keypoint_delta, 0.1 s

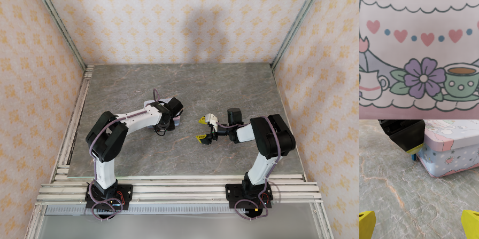R 102 905 457, -93 33 18, 20 2 98, 80. L -77 917 476, -6 96 28, 99 3 13, 35. Camera 955, 0 87 49, 100 0 0

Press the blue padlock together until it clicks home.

R500500500499500495501501504 L499501498506499502497500501
